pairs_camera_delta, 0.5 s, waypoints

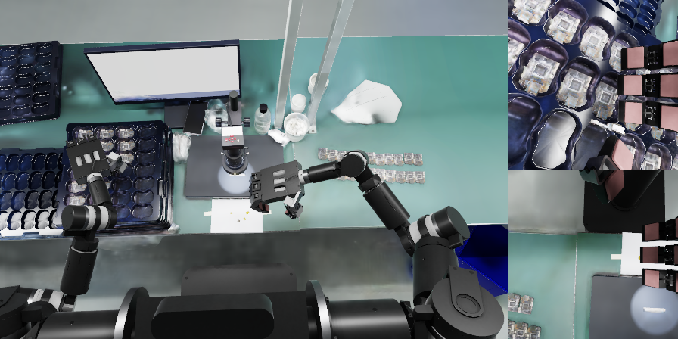R 92 131 1278, -28 93 23, -48 -34 81, 74, tips -31 89 163, -11 167 191, -17 191 168, -15 210 139. L -532 -20 1350, 42 -43 80, 91 17 -39, 33, tips -21 -99 158, -33 -129 147, -40 -151 125, -39 -170 99. Camera 1466, 1 -34 -94

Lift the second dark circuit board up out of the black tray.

R: position x=+0 y=+0 z=+0 rotation rx=+0.0 ry=+0.1 rz=+0.0 thumb thumb_x=+0 thumb_y=+0 thumb_z=+0 index index_x=+0 index_y=+0 index_z=+0 middle middle_x=+0 middle_y=+0 middle_z=+0 ring ring_x=+0 ring_y=+0 ring_z=+0 | L: position x=+0 y=+6 z=+16 rotation rx=-0.1 ry=+0.0 rz=+0.0 grip=-1 thumb thumb_x=+0 thumb_y=+0 thumb_z=+0 index index_x=+0 index_y=+0 index_z=+0 ring ring_x=+0 ring_y=+0 ring_z=+0
